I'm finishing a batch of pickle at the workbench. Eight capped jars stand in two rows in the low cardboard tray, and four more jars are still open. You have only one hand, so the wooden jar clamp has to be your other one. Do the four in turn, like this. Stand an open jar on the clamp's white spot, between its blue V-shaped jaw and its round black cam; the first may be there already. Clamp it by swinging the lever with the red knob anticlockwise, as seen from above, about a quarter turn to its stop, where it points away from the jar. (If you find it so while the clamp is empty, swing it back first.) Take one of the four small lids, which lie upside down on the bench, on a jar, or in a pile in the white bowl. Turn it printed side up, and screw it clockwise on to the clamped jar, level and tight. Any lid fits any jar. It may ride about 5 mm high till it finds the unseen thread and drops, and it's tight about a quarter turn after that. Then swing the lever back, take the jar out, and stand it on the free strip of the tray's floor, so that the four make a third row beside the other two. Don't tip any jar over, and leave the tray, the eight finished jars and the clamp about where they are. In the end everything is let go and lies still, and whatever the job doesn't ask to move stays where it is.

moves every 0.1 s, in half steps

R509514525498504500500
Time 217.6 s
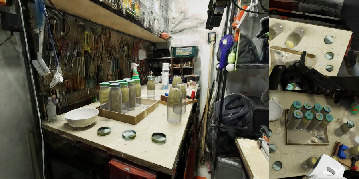C511 R552481347493598519464515408088e670435301

R519528549498508498500
R528540574496512499500
R525538570498512500500
R526540574500510500500
R527542578500510500500
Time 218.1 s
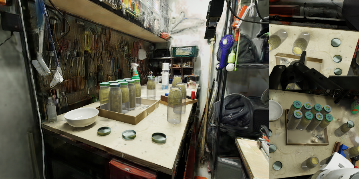C511 R556487357495599516457513411088e670434301

R530544586500510498500
R527538572500508498500
R528540574500508498500
R528540576500508500500
R532544585500508500500
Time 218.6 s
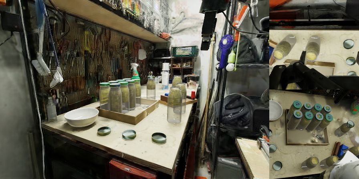C511 R560494370497599514450511414088e667433301

R527538570500506500500
R527540572500508500500
R528540576500508498500
R532546585500510498500
R527538572500506498500
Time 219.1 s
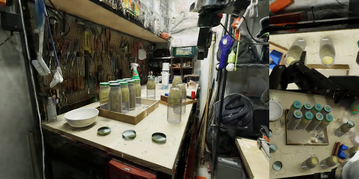C511 R565501382498599513443509418088e663430302

R527540572498508498500
R528540576498508498500
R532544583498510498500
R527538572500506498500
R528538574500508498500
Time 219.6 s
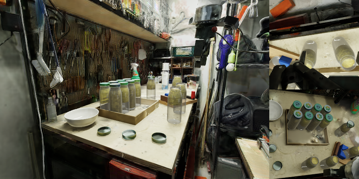C511 R570508394499599510437507422088e657426305

R529538578500508498500
R533540587500510498500
R528532574500506498500
R529532578498508498466
R527532582498508498466
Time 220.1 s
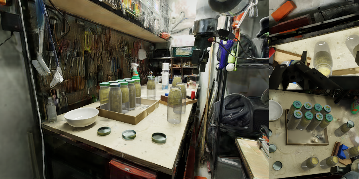C511 R575516406499600508432506427080e651423311

R531536591498510498468
R527530578500506498478
R527532582499508496487
R528534584497508496500
R531538591498510498500
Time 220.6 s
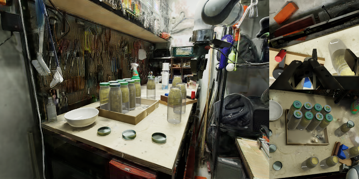C511 R579522417500600506427504432053e644420318

R527532578498508498500
R525534579496508499500
R521534581496508501500
R523538589495510503500
R520532576496508501500
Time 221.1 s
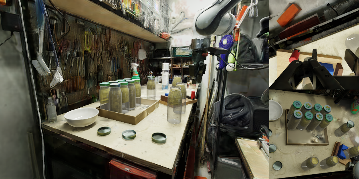C511 R585529432501600504422503438053e634419329

R523534579496508501500
R522536583496510501500
R525540591496512503500
R522534577496508501500
R522540577496508501500
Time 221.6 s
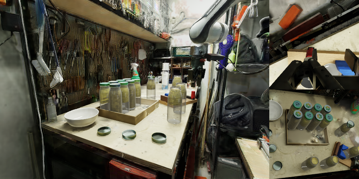C511 R590536444501600502417502444053e624420340

R520540574496508501500
R517540570498506502500
R518538566498506500500
R512536549
R507534535
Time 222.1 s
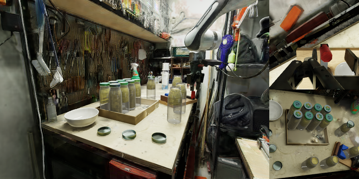C511 R593544453501600500415501448053e616423349

R503530524
R500524518
R501520514
R501516514
R501516514
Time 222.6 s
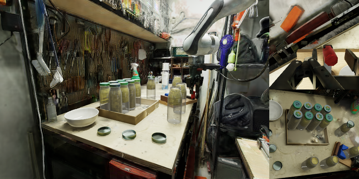C511 R593548454502600499414501448053e613425352

R501516512
R501512512
R500506510
R500502510
R498498509
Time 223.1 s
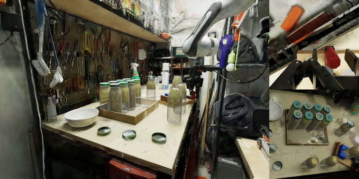C511 R593551455502600499414501448053e612425353

R498498509
R498498509
R500498508
R499500506
hold
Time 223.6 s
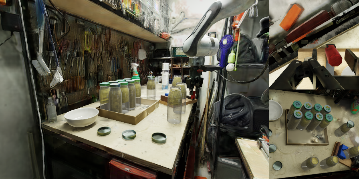C511 R593550456500600500415500448053e612425354

hold
hold
hold
hold
hold
hold
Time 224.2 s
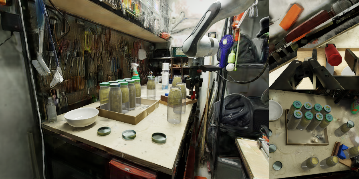C511 R593550456500600500415500447053e612426354

R500500500500500500460
R500500498500500500460
R500502498500500500460
R500502498500500500460
R502502502500492500467
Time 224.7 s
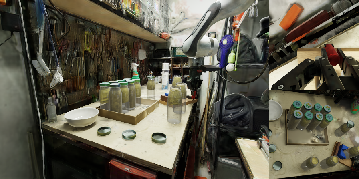C511 R593550456500600500415500447023e612426354

R508502507500484500477
R510502508500476500476
R508502511500472500476
R513502516500462500490
R516502519500454500490
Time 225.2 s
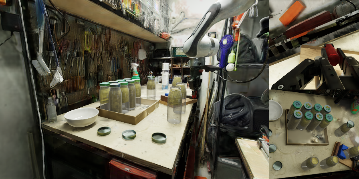C511 R595550458500600500425501434023e612426355

R519502525500448500490
R520502526498446500490
R518502529498444500490
R516502529498444498490
R514502530498444498490
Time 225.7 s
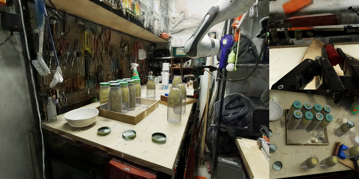C511 R599550463500600502451501413023e612428358

R512502530496442499490
R511502532496442499490
R509502533495442497490
R505502534495442497490
R503502532495442497490
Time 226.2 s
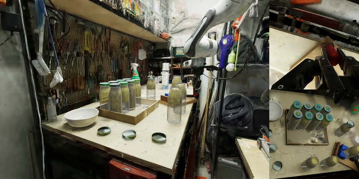C511 R601550470500600503485502401023e611430363

R501502533493442497490
R499502533493442497490
R497502533494442499490
R494504532494442499490
R492504532494442499490
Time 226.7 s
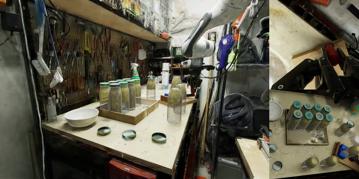C511 R601550477499600503520503402023e610433368

R490504531493442497490
R488504529493442497490
R486504530493442497490
R483504528493442497490
R481504526493442497490
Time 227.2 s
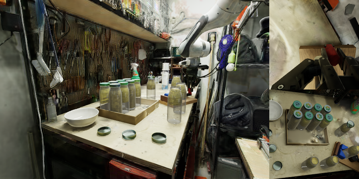C511 R598550483498600503553503415023e610437373

R479504525495440495490
R478504523495440495490
R485506515495458495490
R490506510495474495490
R492506510497484495530
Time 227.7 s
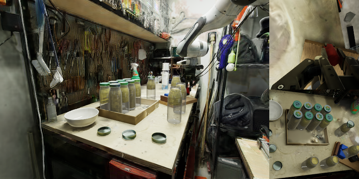C511 R596550486498600500571502430024e610439375

R492506512499486494530
R499506504501502494530
R509504494499520494523
R516472490499522496514
R517438492499518496505
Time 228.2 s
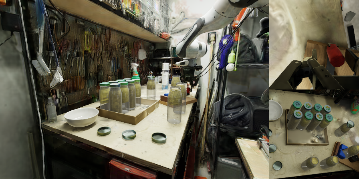C511 R595551487498600500570501429054e609440376

R516438490499512496500
R515446485499510494500
R514464479497508495500
R515480476495508495500
R514488477495506495500
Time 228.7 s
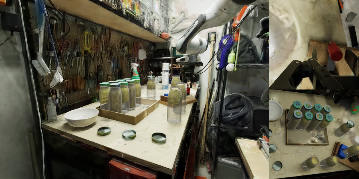C511 R595545488498600502569503427054e610439375

R514488477495506495500
R512488479497506495500
R507488484
R503492487
R500498490
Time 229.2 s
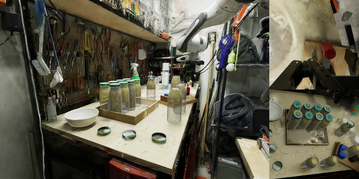C511 R597543486500600500566500425054e610438374

R500502492
R501504496
hold
hold
R499500504
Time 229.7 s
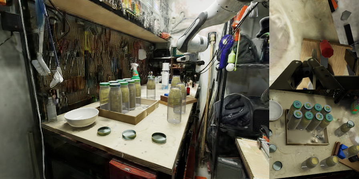C511 R597543485501600499566499425054e610437373

R499500504
R499500504
R499500504
R499500504
R499500504
R499502504
R499502504
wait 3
R486486503497500505500
R474472503493502508500
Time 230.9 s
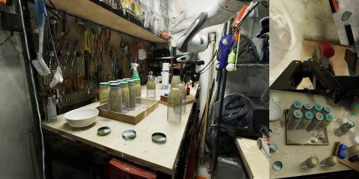C511 R596543485500600500566500425054e610437373

R444460508487506517500
R418454509479510525500
R411456513477512527500
R406464520476512530524
R403474526474514530524
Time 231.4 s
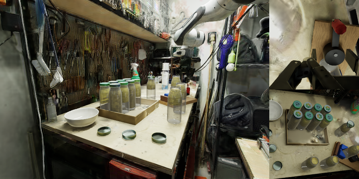C511 R584534485488599492563501422060e610439375

R410482527474512530522
R406480530474512530513
R404478528474512532500
R408476528476512532500
R405474526476512534500
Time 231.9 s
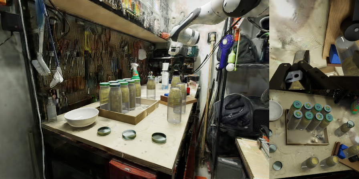C511 R568530487472594482556501417078e609447383

R403470523474512534500
R410472519476510532500
R409470515476510534500
R406468510477510536500
R416470507479510535500
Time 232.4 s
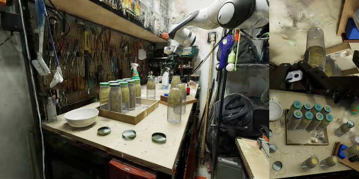C511 R552525489455585475549500413078e609456390

R416468497479510535500
R416464487477510537500
R423464483479508535500
R432466479482508532500
R440470476484508530500
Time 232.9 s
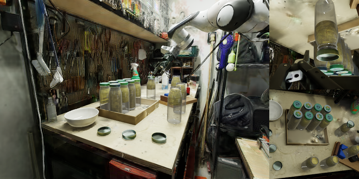C511 R538520486439574471544500410078e609458391

R440476470484508532500
R442480467484510532500
R448482468486510530500
R466482474490508522500
R484494481495504515500
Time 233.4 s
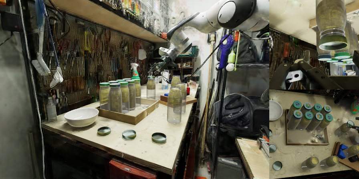C511 R528520482429563469540499408078e609457391

R494502489497502513500
R498506492499502513500
R499508494499502513500
R499508496501500512500
R497502496501500512500
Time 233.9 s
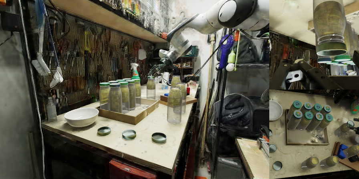C511 R527523481428562468539497408078e609456390

R498502498501500512500
R498502500501500512500
R498502502502500510500
R498498502502500510500
R496494503502500510500
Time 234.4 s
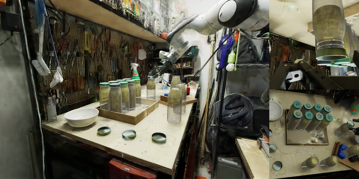C511 R527525480428562468538497408078e609456390

R496492503502500510500
R496492503500500510500
R498492502500500510500
R498492502500500510500
R500494502502500508500
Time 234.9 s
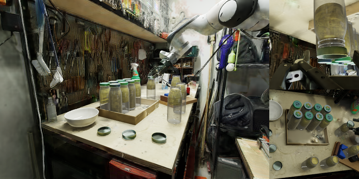C511 R527524481426560469538499408078e610456390

hold
hold
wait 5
R498498498
R495494497
R495494497
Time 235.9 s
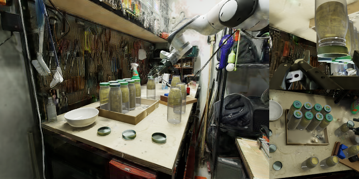C511 R527524481425558469539500408078e610456390

R495496497
R497498496
hold
hold
hold
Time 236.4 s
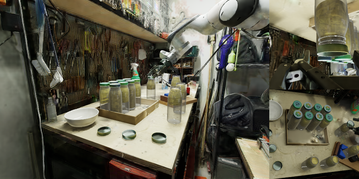C511 R526524480425558469539501408078e610456390

hold
hold
hold
hold
R500500502498500498460
R500500502498500498460
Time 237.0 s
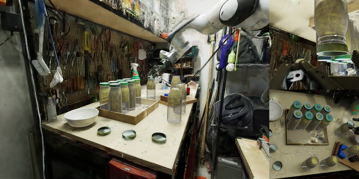C511 R526523480425559469539500408071e610455390

R500500502498500498460
R500500502500500498460
R500500502500500498460
R500500502500500500460
R500500502500500500460
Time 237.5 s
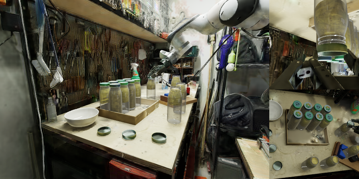C511 R526523480425559469538500408051e610455390

R500500502500498500460
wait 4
R504468501501500496490
R507436503502500491490
R524438507506502482490
R541450510509504474490
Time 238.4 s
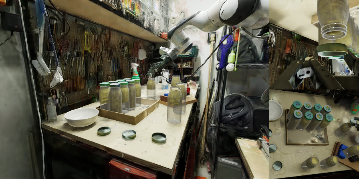C511 R527517482427562471537500407051e610454389

R563484515513506463490
R578512520515508456490
R561520516511506465490
R561532520513508465490
R567540525515510462490
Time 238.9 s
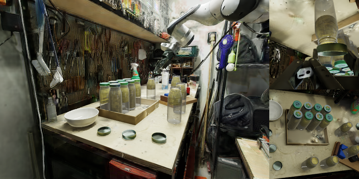C511 R539517486443579479534499406051e608451386

R556536521513510467490
R562538522513510465490
R570540522514510460490
R561534516511508467490
R563536517513510465490
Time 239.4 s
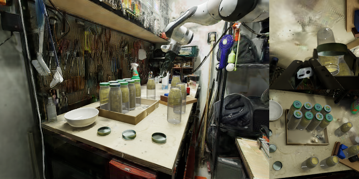C511 R550524492461591487528499404051e606450385

R570538520513510463490
R558534514512508469490
R563536517511508465490
R570542520512510461490
R559536518509508467490
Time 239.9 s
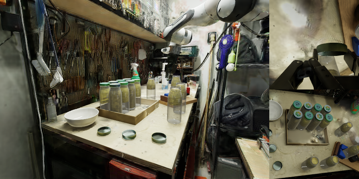C511 R563529496482598494523498403051e604450384

R560542522511508465490
R567548527510508461490
R554544525509506467490
R557548529509506465490
R565550535510508461490
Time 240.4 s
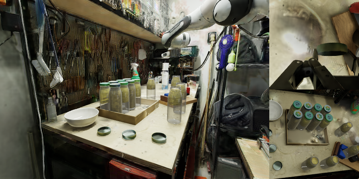C511 R573535499502600498518498402051e601452384

R554540534509506467490
R555542539511506465490
R560544543510506461490
R549538539509504465490
R553544540509506463490
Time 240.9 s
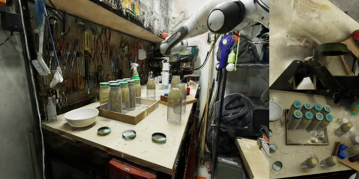C511 R586541504527596502512499401051e597459387

R562548540508506460490
R552540534505506464490
R549552531503506465490
R545556527501506465490
R544558525501506467490
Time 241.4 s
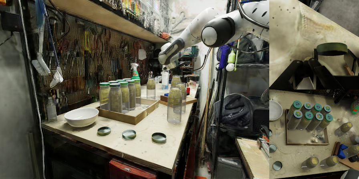C511 R596549508546589503507500400051e594469391

R529546521501504475490
R518544517502502481490
R510538510501502485490
R508536507499502488490
R507534505500500490490
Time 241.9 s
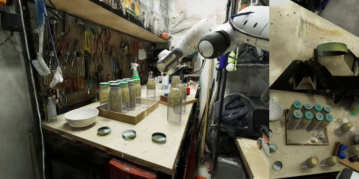C511 R599556510555584503505500400051e592478394

R507532505500500492490
R509532502498500492490
R507530503498500492490
R507530503498500492490
R507530503498502492490
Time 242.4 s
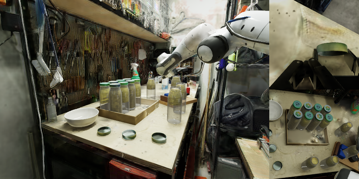C511 R600560511558582503505500400051e592482395

R509524502
R507518503
R509512502
R509510502
R509510502
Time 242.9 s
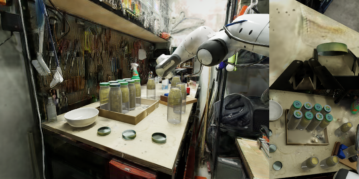C511 R599561511559580503505500400051e592484396

R508510500
R506512501e505504503
R502512500
R498508500
R496502499
